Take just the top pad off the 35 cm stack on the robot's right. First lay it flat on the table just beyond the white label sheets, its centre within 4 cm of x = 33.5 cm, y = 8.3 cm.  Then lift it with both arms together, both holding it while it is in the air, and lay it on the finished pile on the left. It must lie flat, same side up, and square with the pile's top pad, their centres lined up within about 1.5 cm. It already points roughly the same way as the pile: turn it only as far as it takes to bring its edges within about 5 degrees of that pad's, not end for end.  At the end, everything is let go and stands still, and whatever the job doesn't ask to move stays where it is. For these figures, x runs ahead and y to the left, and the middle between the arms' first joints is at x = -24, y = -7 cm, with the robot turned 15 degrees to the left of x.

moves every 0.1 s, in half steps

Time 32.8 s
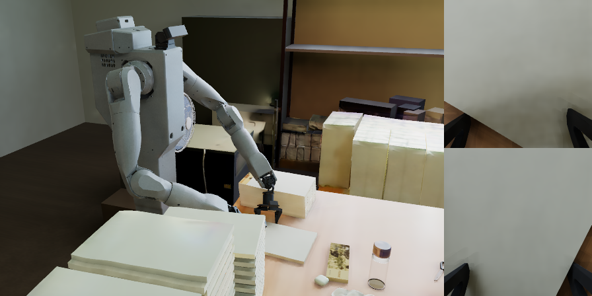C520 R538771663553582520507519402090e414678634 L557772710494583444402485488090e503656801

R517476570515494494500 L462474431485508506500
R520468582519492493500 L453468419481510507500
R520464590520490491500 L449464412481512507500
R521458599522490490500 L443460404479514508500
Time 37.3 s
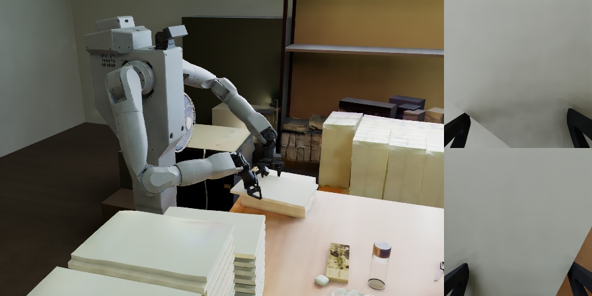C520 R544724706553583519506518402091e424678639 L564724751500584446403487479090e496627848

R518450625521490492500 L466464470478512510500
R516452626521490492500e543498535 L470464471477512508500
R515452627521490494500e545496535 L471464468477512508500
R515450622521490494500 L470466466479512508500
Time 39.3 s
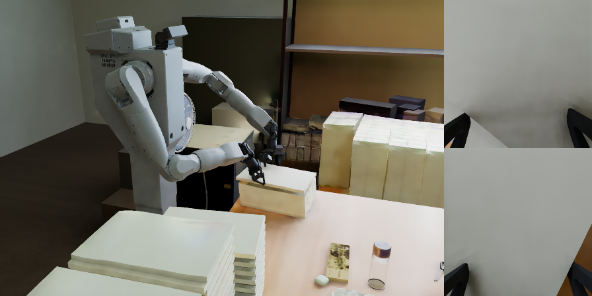C520 R553727753553583518505517402091e442677672 L572728798501586449404486475090e488620858

R511450624519490493500 L488486466481510505500
R510446607519490493500 L486482450481510505500
R508444604521490492500 L484480444479510506500
R509446599520490491500 L483482442479512506500
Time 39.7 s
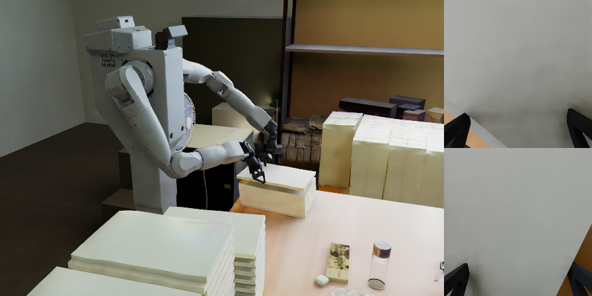C520 R554728759553583518506518402091e444676678 L573730804502586450405486473090e488620858

R509448599518490491500 L483484442479512506500
R507448595519490493500 L484482438479512506500
R507446589519492493500 L483482432479510506500
R508446586519492493500 L485482429479510506500
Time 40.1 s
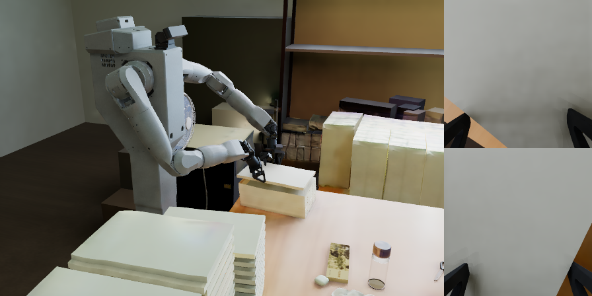C520 R555729764553583518506518402091e446675681 L573731809501587450405486473090e487620859

R508446586519492493500 L485484429478512504500
R507446589518490491500 L485484429478512504500
R506446587518490491500 L485484429481510505500
R504446581519490493500 L482482423481512505500
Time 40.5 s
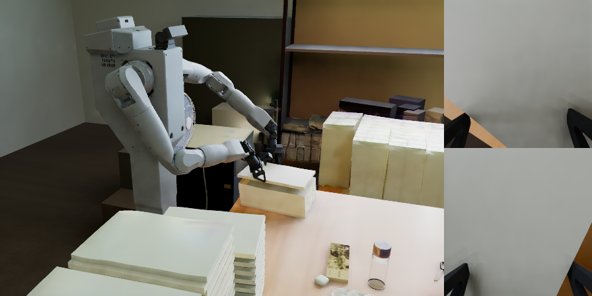C520 R555729766553583518506517402091e447674684 L574732811502587450405486472090e487620858

R505444577519490493500 L483480419479512506500
R504442575519490493500 L482480417479512506500
R503442573519492493500 L482480415479512506500
R503442573519492493500 L482478415478512504500
R503442573519490493500e517490511 L480480416478512504500
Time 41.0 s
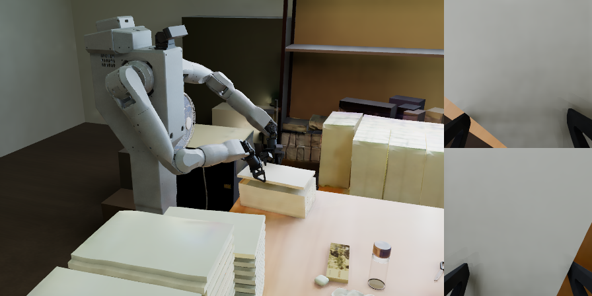C520 R555729766553583518506517402091e447674684 L574732811501587450405486472090e487620858

R503444573519490493500e515490512 L482478415478512504500
R505444573521490492500 L483476414478512504500
R505444571521492492500 L483476414478512504500
R503444571521492492500 L481476413479512506500
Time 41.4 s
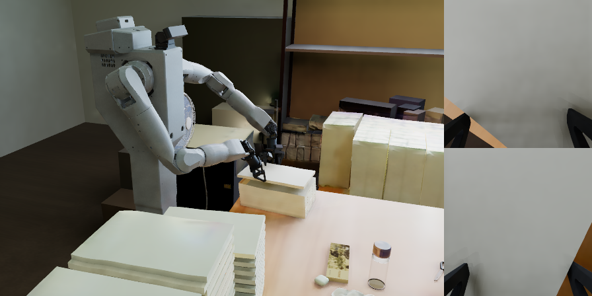C520 R555729766553583518506517402091e448673684 L574732812502587451405486472090e488621858

R512460568521494492500 L491488407479514506500
R522472565521496492500 L501502404479516506500
R519476563517494494500 L498506401478516504500
R513468565516492492500 L491500401477516502500
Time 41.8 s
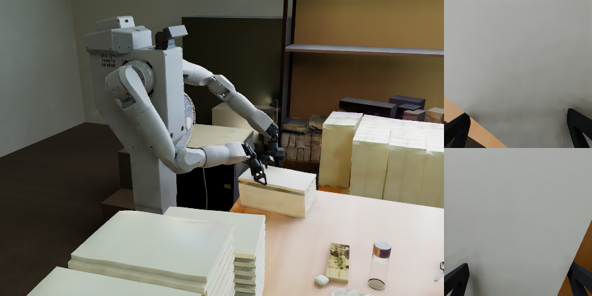C520 R557734765553583517504518402091e448673685 L575737810501587451405485473090e489624855

R510458573518490491500 L486494409478514504500
R507456578520490491500 L484494416479512506500
R503464571517492494500 L480498422481512505500
R499474566513492495500e516488513 L477506425484510504500
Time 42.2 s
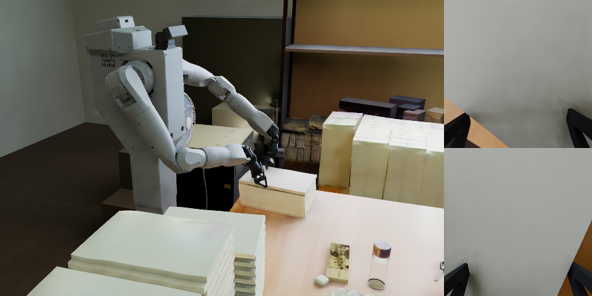C520 R557737765554583517504518402091e449673685 L576738810501586449405486474090e490626854

R495480551508494497500e516490509 L483506442490508502500
R497482537504494499500 L490504455493506498500
R498486529502496499500 L493502462495504498500
R498484530 L493500462493504498500
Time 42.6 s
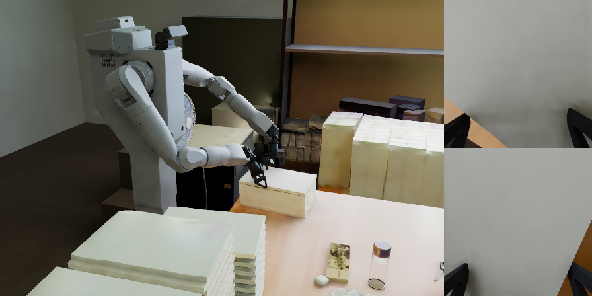C520 R557738765554583515503515401091e450672685 L576738810502587450404487474090e490626854

R498488524504496499500 L495500470496504500500
R497494516502496499500 L498502477497502499500
R498496511 L500502483
R496500508499498498500 L501502485499502498500
R497504503 L503502490499500498500
R496506500498500501500 L504502494500500496500
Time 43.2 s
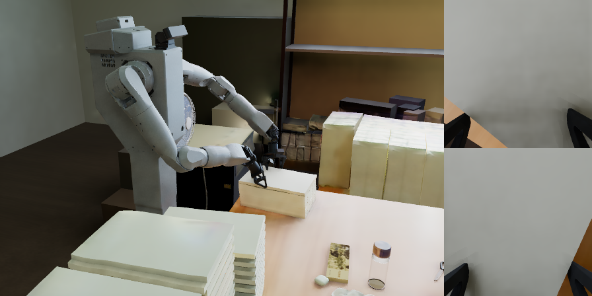C520 R557738765554583514503515401091e450672685 L576738810503587450404488474090e490625854

R496508495 L506504500502498495500
R497506492496500501500 L507504502
R498506494 L506504500
R499506496 L506502498
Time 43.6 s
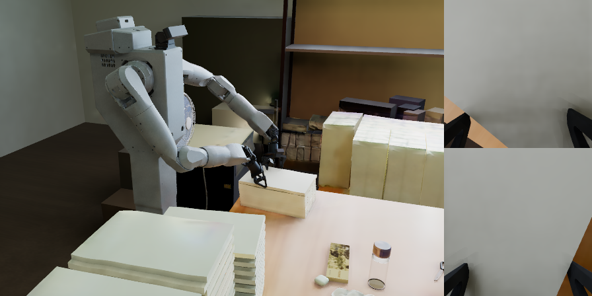C520 R557738765554583514503514401091e450672685 L576738810503587450404488473090e490625854

R496506495 L506504498
R496506495 L506504498
R497506497 L506502498
R497504499 L506504498
R499504496 L506504498
R499506496 L505504496
R497504499 L506504498
L506504498
R500494494504500500500 L512494504500498500500
R501484491510500498500 L518486508500498504500
R496466484509500497500 L521466516
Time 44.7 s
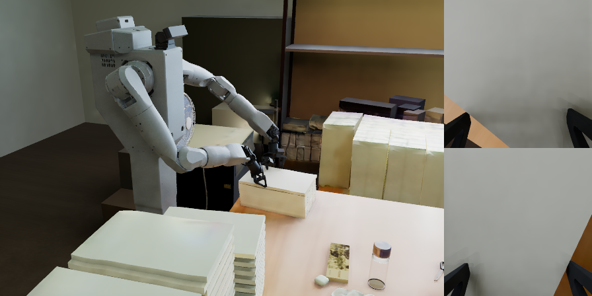C520 R557736764554583516504516401090e450672683 L576738811501587450405486473090e490625854

R494452479508500497500 L523448521
R495430481511498494500 L521424522
R496414484515496488500 L527404520
R481416490519494487500 L513402523
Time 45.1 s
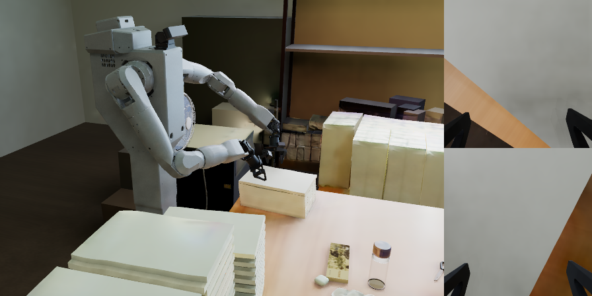C520 R555723762557579523508523403090e447674674 L578727815501587451405485473090e489619858

R468426495517494487500 L495408527
R475460496511496494500e465518479 L494442519
R489486500506500498500e478512499 L502472510
L509488495
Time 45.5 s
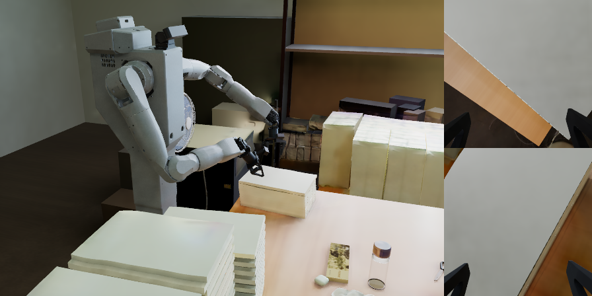C520 R551718759559576528511527404090e441677669 L577718820502588452405487472090e485612863

R501492508 L505490485
R504488505 L506490487
R506488504 L507490491
R505490502 L504492494
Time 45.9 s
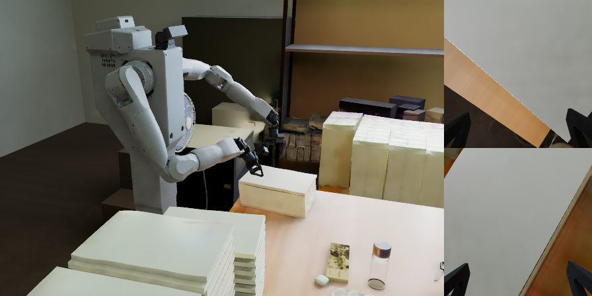C520 R550718760558576528511527404090e441677669 L577718819502587451405486472090e486612863

R503492501 L502494495
R501496502 L503496497
L504496499
hold
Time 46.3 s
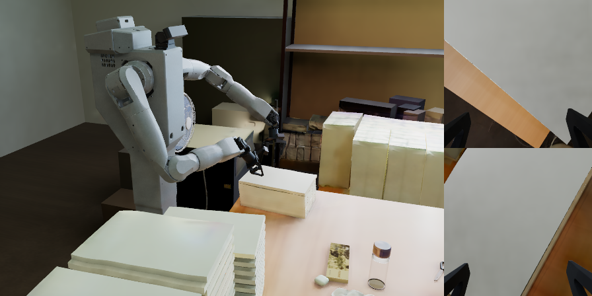C520 R551717760559576529511528405090e441677669 L577718819502587451405486473090e486612863

hold
hold
hold
hold
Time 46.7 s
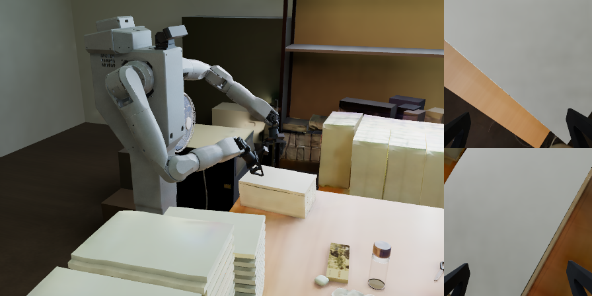C520 R551717760559576529511528405090e441677669 L577718819502587451405486473090e486612863

hold
hold
hold
hold
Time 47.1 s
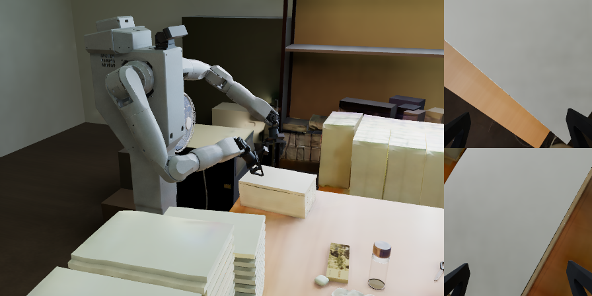C520 R551717760559576529511528405090e441677669 L577718819502587451405486473090e486612863

hold
hold
hold
hold
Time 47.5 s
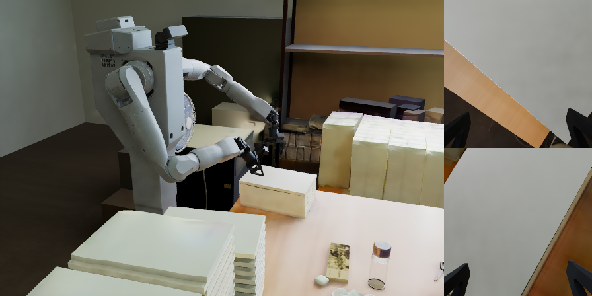C520 R551717760559576529511528405090e441677669 L577718819502587451405486473090e486612863

done
